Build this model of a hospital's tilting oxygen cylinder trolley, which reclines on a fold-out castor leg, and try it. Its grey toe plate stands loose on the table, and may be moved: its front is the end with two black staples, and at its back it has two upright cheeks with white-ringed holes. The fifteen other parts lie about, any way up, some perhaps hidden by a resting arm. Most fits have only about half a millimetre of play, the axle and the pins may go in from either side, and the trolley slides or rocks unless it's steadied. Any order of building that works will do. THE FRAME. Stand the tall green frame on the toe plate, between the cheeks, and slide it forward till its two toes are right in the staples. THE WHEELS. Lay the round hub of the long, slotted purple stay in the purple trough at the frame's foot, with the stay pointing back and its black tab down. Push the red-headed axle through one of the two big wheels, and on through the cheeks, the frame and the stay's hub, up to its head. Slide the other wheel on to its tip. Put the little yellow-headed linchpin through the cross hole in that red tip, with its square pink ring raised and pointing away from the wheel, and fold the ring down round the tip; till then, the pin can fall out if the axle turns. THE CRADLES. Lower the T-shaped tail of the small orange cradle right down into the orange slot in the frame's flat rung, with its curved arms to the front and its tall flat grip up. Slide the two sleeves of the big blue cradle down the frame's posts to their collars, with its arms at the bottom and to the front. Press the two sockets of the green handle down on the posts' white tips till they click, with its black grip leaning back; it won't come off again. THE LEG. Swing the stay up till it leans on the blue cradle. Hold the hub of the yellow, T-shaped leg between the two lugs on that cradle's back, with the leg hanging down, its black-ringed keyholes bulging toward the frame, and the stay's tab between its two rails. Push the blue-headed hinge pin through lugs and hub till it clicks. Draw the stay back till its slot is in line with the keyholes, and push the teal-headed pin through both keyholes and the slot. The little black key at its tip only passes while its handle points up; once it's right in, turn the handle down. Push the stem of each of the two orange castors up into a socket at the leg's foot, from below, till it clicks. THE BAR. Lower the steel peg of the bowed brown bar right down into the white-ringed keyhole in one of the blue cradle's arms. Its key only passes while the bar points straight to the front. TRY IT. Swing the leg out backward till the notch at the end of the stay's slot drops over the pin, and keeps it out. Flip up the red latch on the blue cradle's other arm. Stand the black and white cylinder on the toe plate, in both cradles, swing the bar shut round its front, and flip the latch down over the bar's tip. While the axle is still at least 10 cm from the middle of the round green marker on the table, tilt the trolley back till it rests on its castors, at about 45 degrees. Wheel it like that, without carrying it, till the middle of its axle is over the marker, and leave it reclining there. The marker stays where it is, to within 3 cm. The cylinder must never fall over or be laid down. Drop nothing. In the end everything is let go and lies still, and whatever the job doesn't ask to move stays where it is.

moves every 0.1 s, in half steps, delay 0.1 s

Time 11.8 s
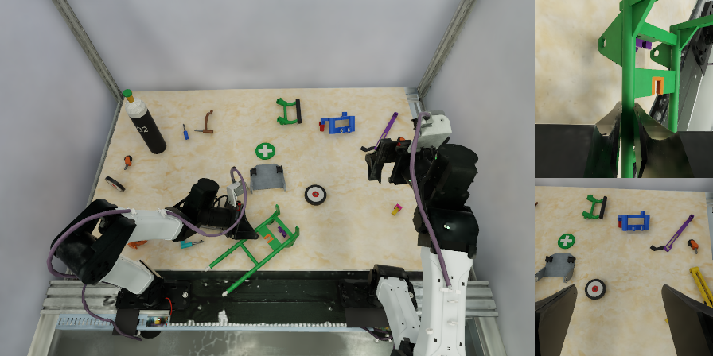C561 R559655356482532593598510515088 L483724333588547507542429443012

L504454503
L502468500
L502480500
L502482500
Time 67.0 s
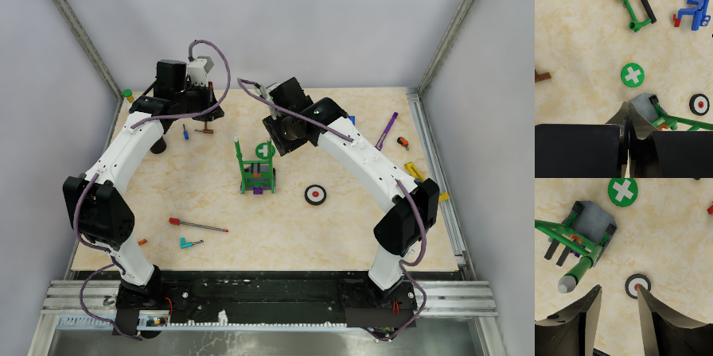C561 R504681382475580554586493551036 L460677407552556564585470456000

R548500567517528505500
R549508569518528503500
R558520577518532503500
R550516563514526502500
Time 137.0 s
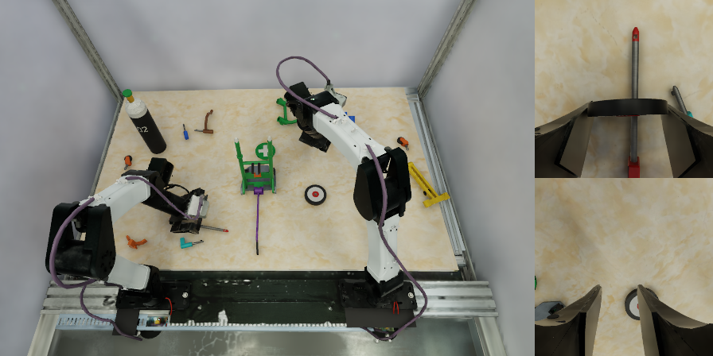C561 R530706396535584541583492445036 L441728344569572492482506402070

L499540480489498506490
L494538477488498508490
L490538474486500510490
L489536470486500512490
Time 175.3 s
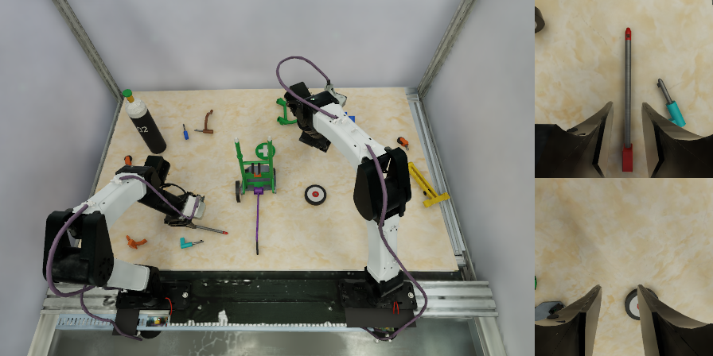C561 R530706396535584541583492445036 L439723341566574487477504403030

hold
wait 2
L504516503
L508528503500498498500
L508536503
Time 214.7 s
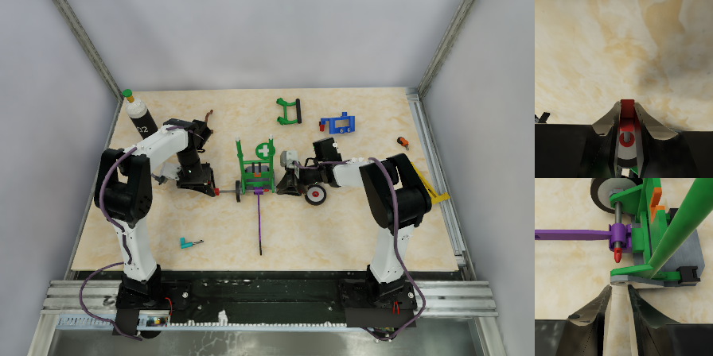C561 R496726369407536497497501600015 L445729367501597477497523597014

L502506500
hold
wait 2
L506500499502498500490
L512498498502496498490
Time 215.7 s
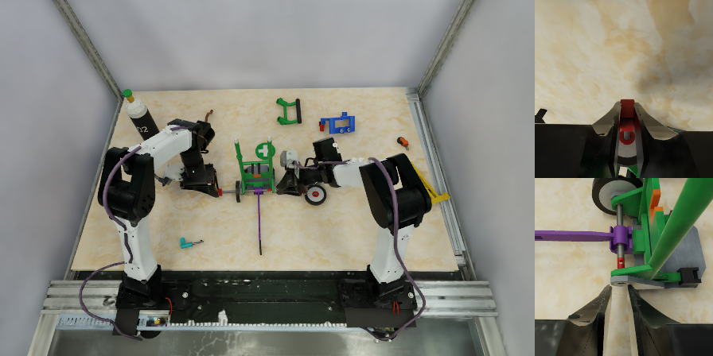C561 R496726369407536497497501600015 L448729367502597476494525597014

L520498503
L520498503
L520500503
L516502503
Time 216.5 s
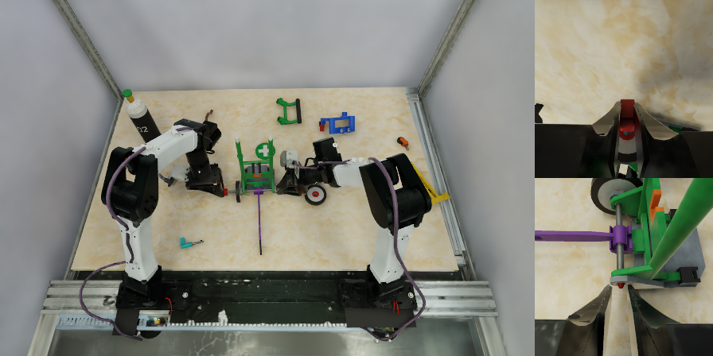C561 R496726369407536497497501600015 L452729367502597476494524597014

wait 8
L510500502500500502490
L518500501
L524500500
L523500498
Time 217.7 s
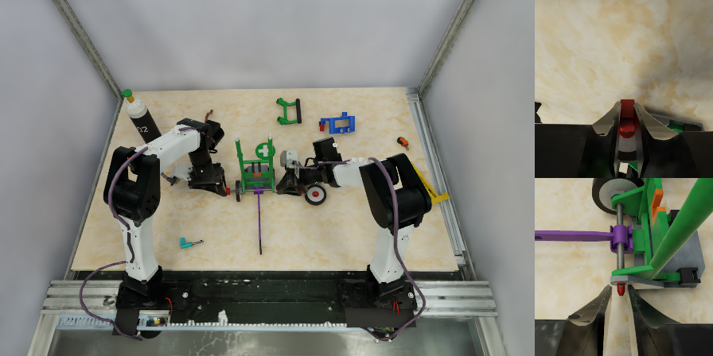C561 R496726369407535497497501600015 L455729367502597477496523597014

L517500497
L509500495
L507500495
L507500495
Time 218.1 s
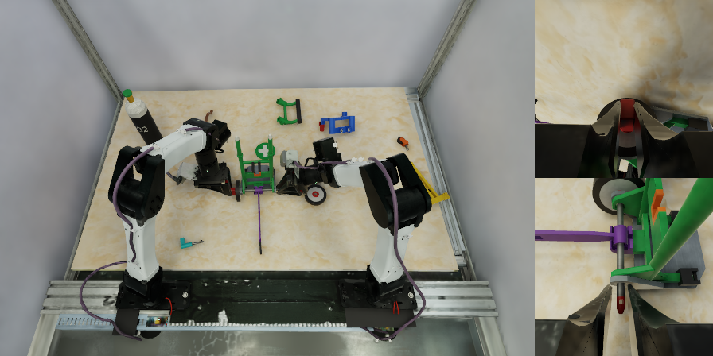C561 R496726369407535497497501600015 L458729368503597478496523597014

L511498496498496502490
L507500495
L507498497
L507500497
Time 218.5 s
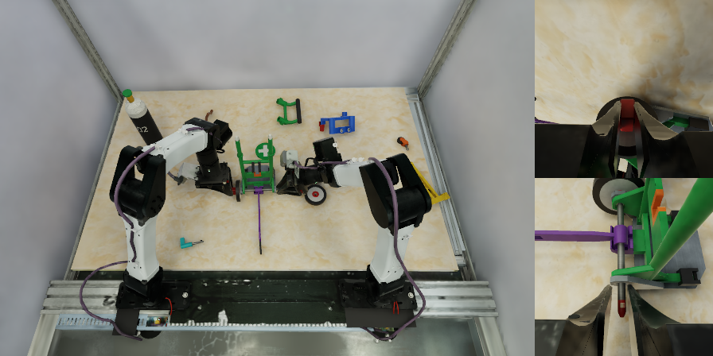C561 R496726369407536497497501600015 L459729368502597477495523597014

L507500497
L507500497
L507500497
L507500497
L506500499
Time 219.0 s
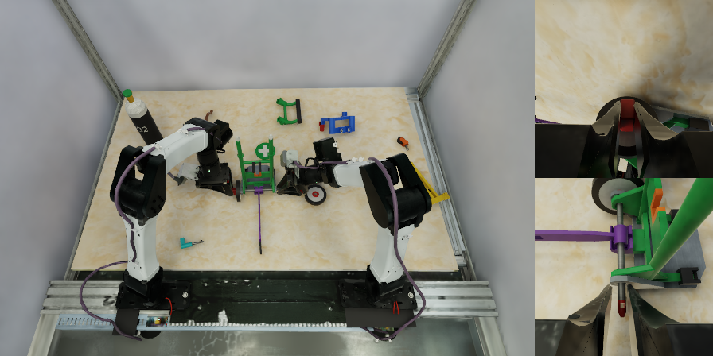C561 R496727369407536497497501600015 L459729367502597477495524597014

L504500501
L504500501
L504500503
L504500503
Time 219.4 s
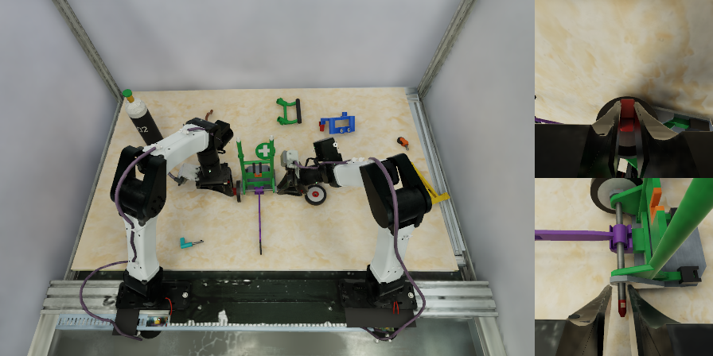C561 R496727369407536497498502600015 L459729367502597476494524597014

L504500503
L504500503
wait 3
R518494501500500500500 L504500501
R538490502 L504502501
R552486503
R563480500
R551470511490510496540 L488500500
R543460523483518491540 L478500498497498506490
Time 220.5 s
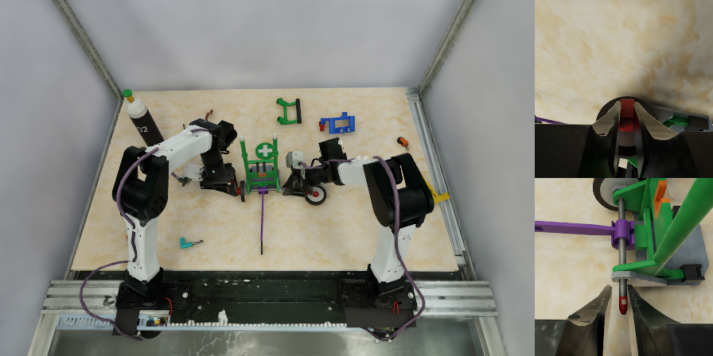C561 R502727369407536496497503600026 L463729367504597478495523597014

R533452534474528486540 L480500497497498506490
R534452542467536480535 L482500497497498506490
R546466540462540471530 L483500495497498506490
R557480534460540463517 L483500495497498506490
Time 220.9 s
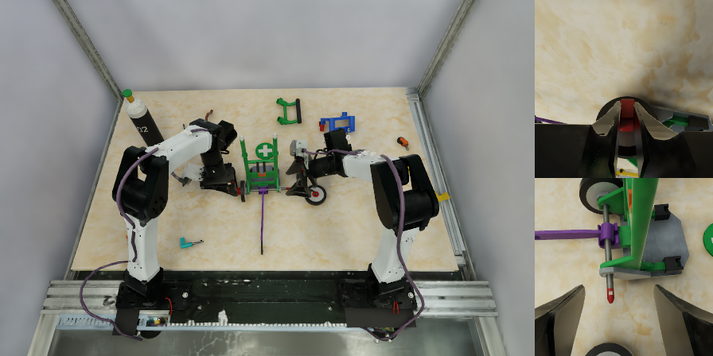C561 R503721374408538501505510599079 L462729367504597478495523597014

R569492526459538457500 L485500495497500506490
R578500517458536450500 L487500496
R588510509458534446500 L490500496
R591518501457532444500 L492500497
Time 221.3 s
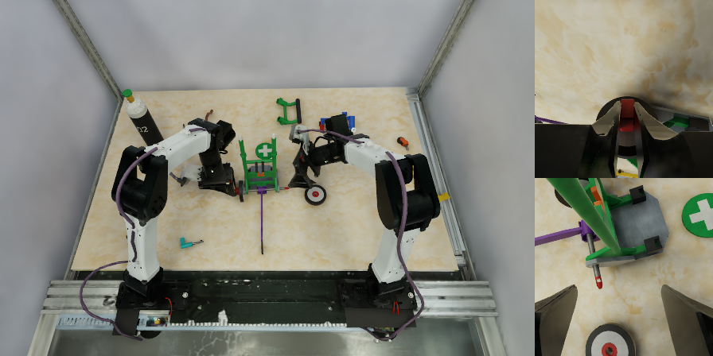C561 R507717379415552507520520596087 L461729367504597476494524597014

R594526495453532443500 L494500497
R594532493451532443500 L496500497
R591532487451530441500
R586528482453528441500
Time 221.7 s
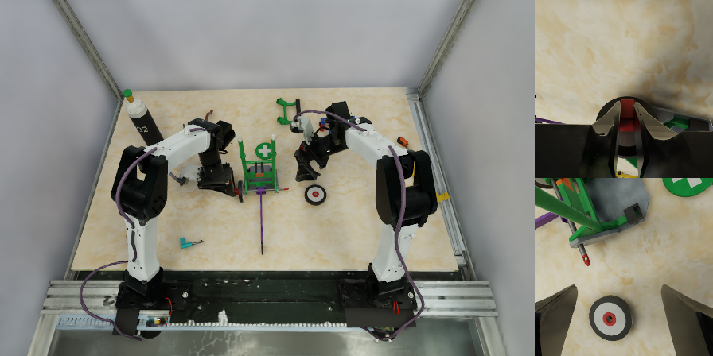C561 R516718383430571507537528589087 L461729367503597476494524597014

R573522476457528440500
R564520470460530438500
R553518464462530439500
R539514460462530437500
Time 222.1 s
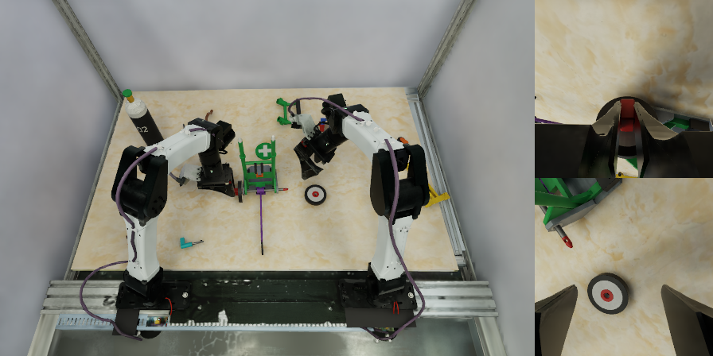C561 R521719383445583504551530581087 L460729367502597476494524597014

R537512462464530437500
R539510462466532436500
R543508463468532436500
R545506461468532434500
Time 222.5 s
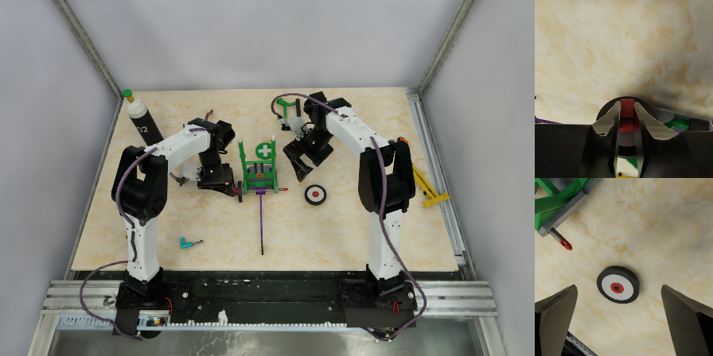C561 R519720381464593498564526572087 L460729367502597476494524597014

R545502461468532434500
R545500461469532432500
R548502457469530432500
R550502454469530430500
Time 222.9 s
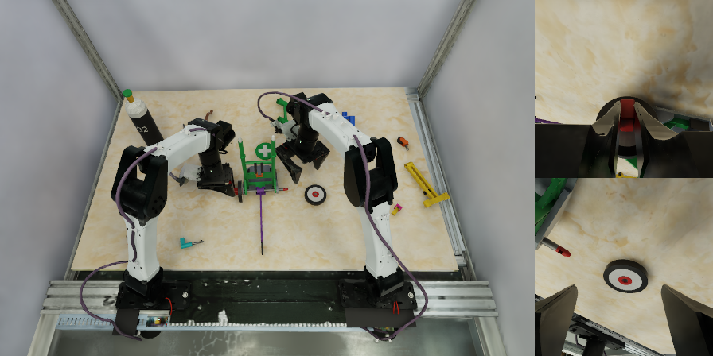C561 R517722379488599490578516560087 L460729367502597476494524597014

R554506454473524443500
R556506457479518454500
R557504463484512465500
R554502470489508470500
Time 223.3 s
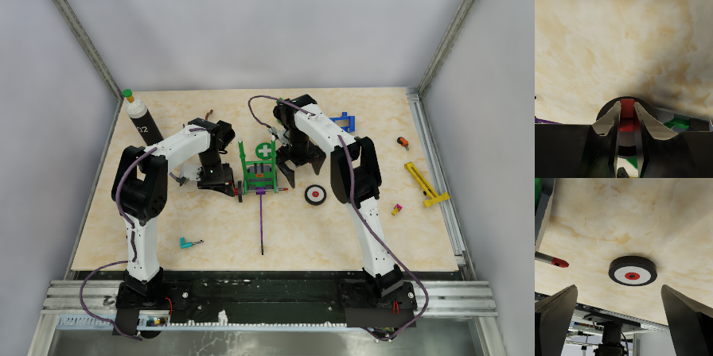C561 R518724377501599484585508553087 L460729367502597476494524597014

R552508470488506474500
R549512472488504474500
R544508477490502476500
R539502484493502479500
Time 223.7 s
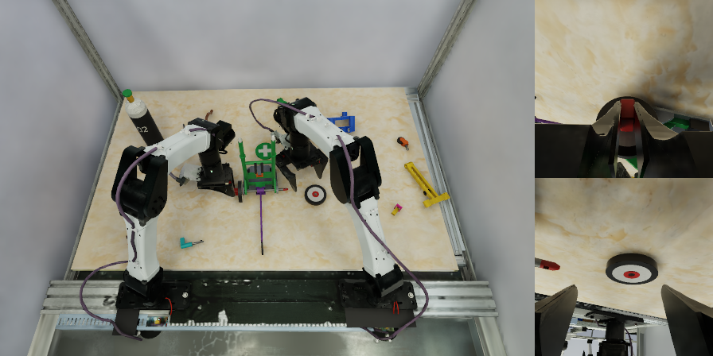C561 R519726374505598481586506551087 L460729367502597476494524597014

R539498484493502481500
R539498484491502480500
R539498482491502480500
R539496484491502480500
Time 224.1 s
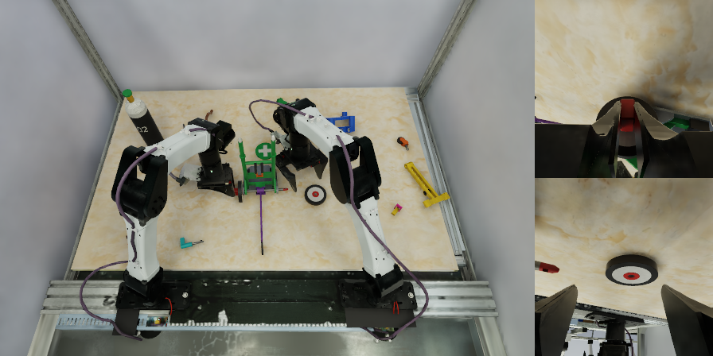C561 R519727375505598482586505551087 L460729367502597476494524597014

R537496484491500482500
R533498483490500484500
R524498488493500491500
R515498492497502495500
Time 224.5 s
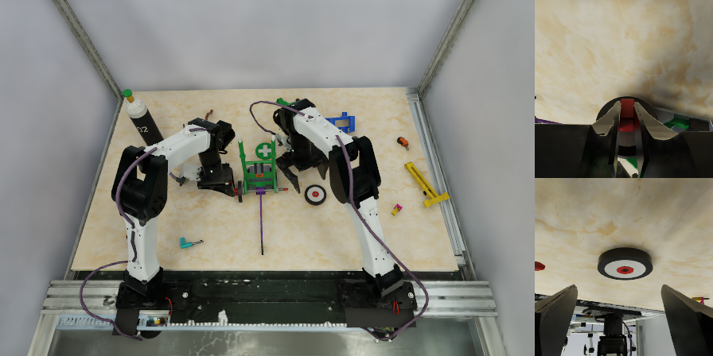C561 R522726373512597479586501551087 L460729367502597476494524597014

R507498497
hold
R499496504
R497498504
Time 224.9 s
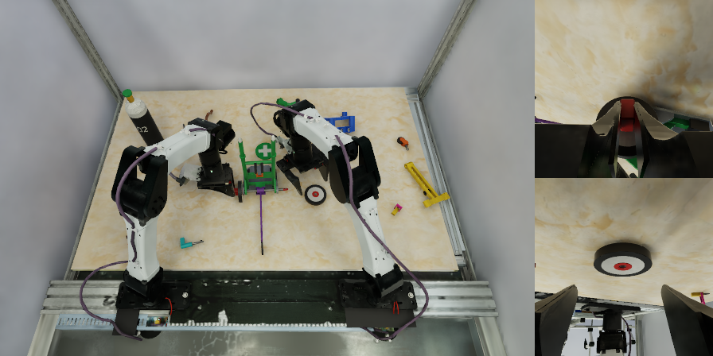C561 R524727372514596477586500551087 L460729367502597476494524597014

R497498504
R497498504
R495498503
R495498503
R495498503
R497498504
R497498504
R504512501
R509526497
R511532496
R508520501
R501510508505500505500
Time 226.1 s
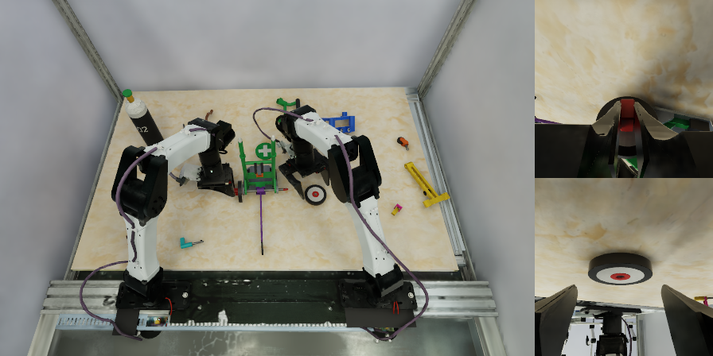C561 R526731370515596475587500550087 L460729367502597476494524597014

R499508508505498505500
R501510504505498505500
R500510500
R500508500
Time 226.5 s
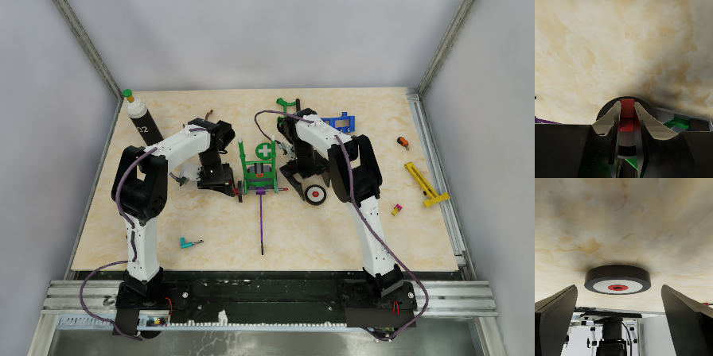C561 R526735370514596475587500549087 L460729367502597476494524597014

R498504502505498505500
R497504504505498505500
R497498504505498505500
R497498504504496503500
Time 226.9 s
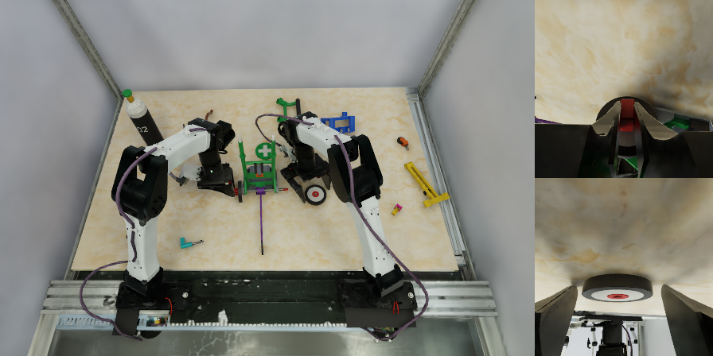C561 R527736370514596476587500549087 L460729367502597476494524597014

R497498504
R497498504
R499498504
R499498504
R499498504
R499498504
R499498504
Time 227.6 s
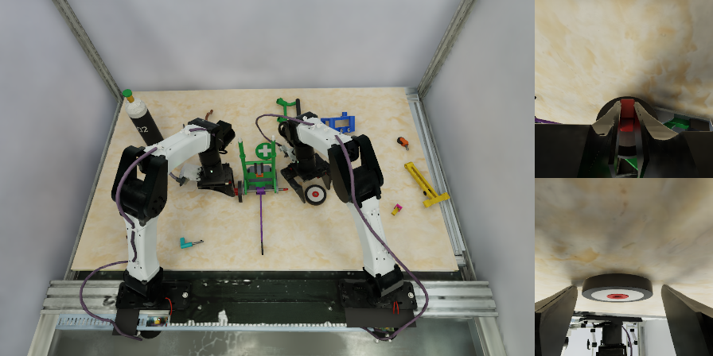C561 R527736370514596476587500550087 L460729367502597476494524597014

R499498504
R500498502
R498496502
hold
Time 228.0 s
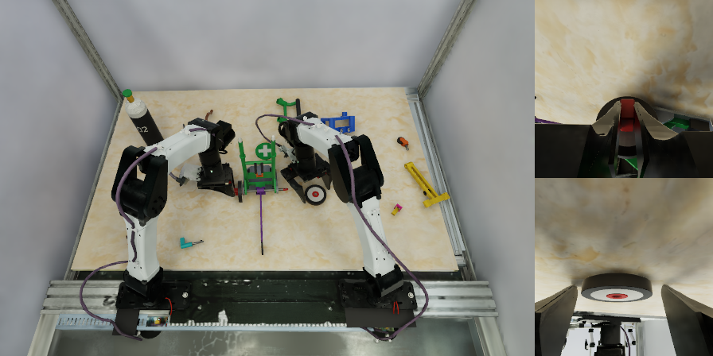C561 R527736370513596476586500551087 L460729367502597476494524597014

hold
R500496502
R500496502
R499498504
R497498504
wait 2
R500498502502502500470
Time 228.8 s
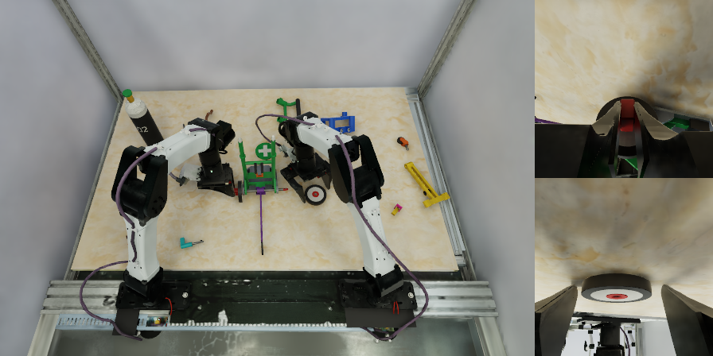C561 R527736370513596477586500551087 L460729367502597476494524597014

R500498502502502500470
R498498500500502500478
R498498498500502502489
R498498498500502500489
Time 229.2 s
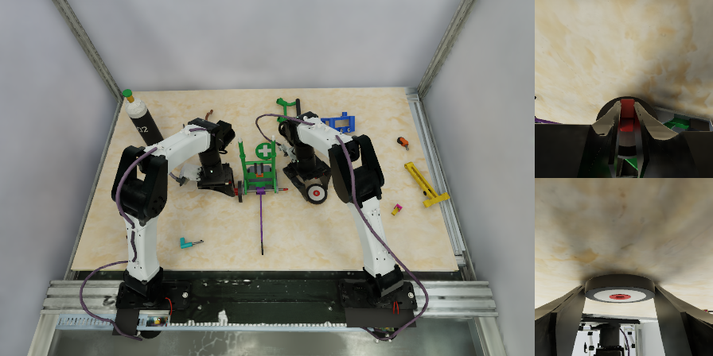C561 R527736370513597478586500551069 L460729367502597476494524597014

R500498498500502500488
R499486496
R501474494498500500490
R499462494
R499450492
R500446490
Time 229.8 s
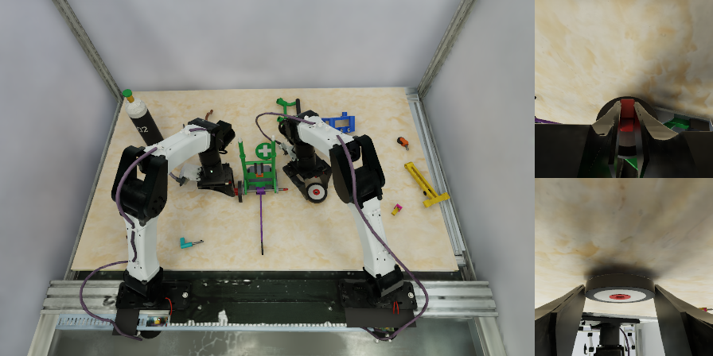C561 R526734371513597479586500551069 L460729367502597476494524597014

R502444488
R503458484494500497490
R503472484492500497490
R503486482492500497490
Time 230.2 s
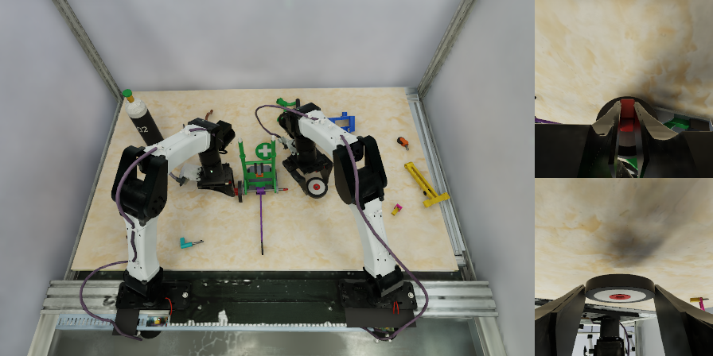C561 R526728372512597480586500551069 L460729367502597476494524597014

R503492484492500497490
R502494488494500497490
R500494488
R500494490
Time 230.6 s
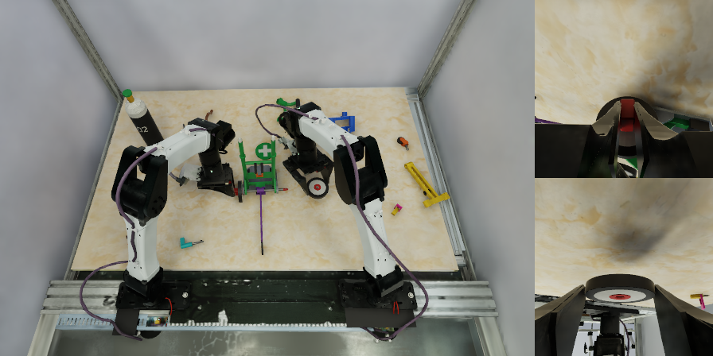C561 R527727371513597479586500551069 L460729367502597476494524597014

R499496494
R499498496
R496500497
R496502497
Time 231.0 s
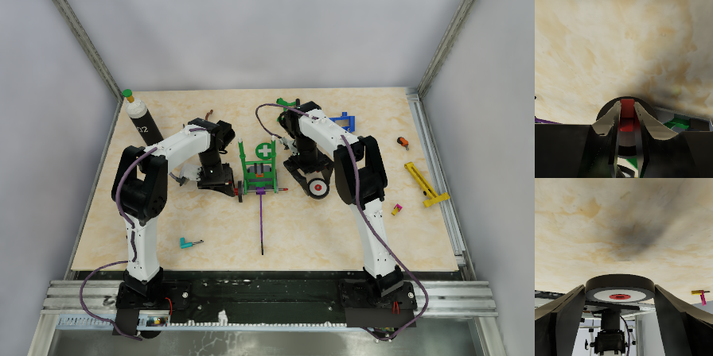C561 R527726370513596477586500550069 L460729367502597476494524597014

R496502499
hold
hold
hold
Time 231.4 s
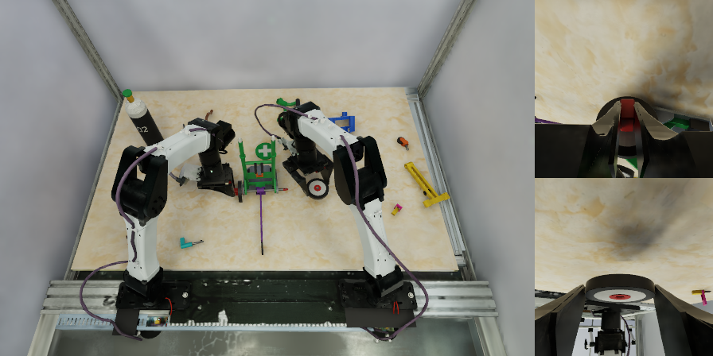C561 R526726370513596477586500551069 L460729367502597476494524597014

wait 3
R502500502504494513490
R503496505510488526490
R503492507516482537490
R502486512521478546490
R500484522526474549490
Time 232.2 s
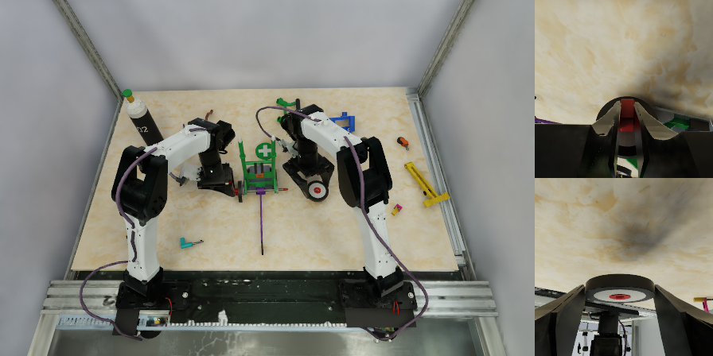C561 R526726368506598479584507555069 L460729367502597476494524597014

R496490526528472551490
R494496523528470551490
R490498523528468551490
R490496525528468551490
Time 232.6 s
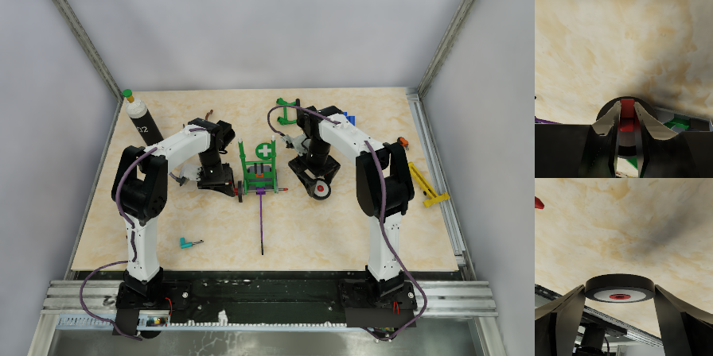C561 R527722368484598489574520565069 L460729367502597476494524597014

R487492526530468552490
R486492526530466554490
R486490524532466554490
R484490522532466554490
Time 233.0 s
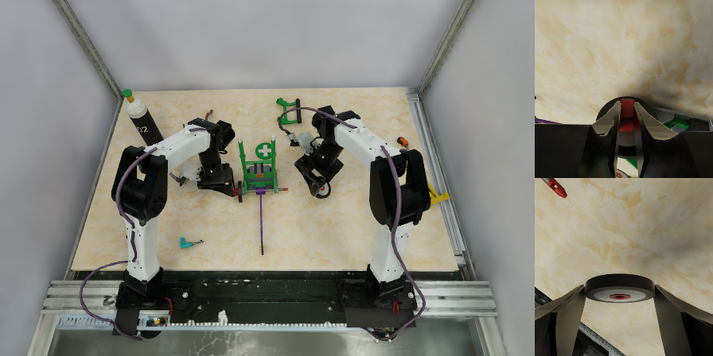C561 R528721369467594494562527574069 L460729367502597476494524597014

R485488520534466554490
R483486519534466554490
R482484521533466556490
R481482519533466556490
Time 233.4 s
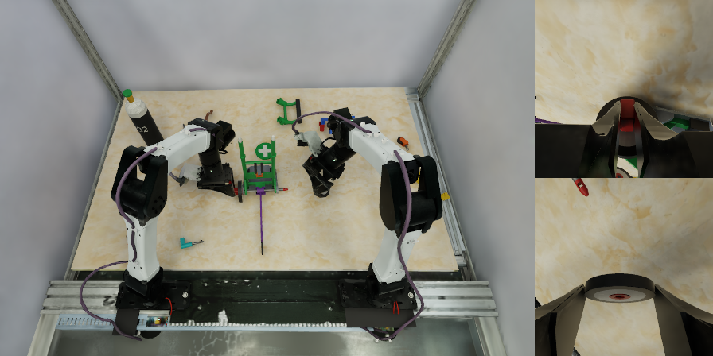C561 R528720370445584498544531584069 L460729367502597476494524597014

R479482517535466557490
R476482512535468557490
R474480512537468557490
R467482513539470559490
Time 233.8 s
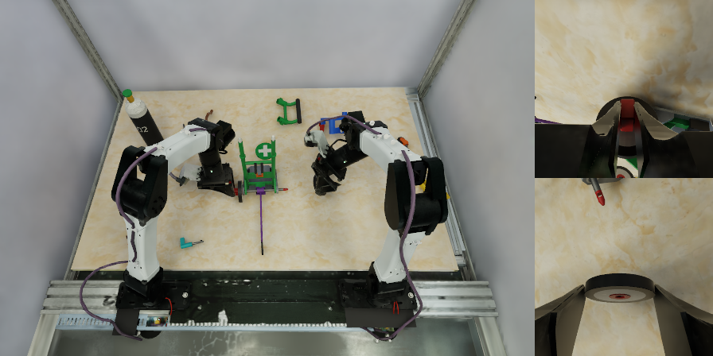C561 R527719370431572498529530591069 L460729367502597476494524597014

R463484514539472559490
R452496510539472559490
R442504507539472559490
R430518505535476557490
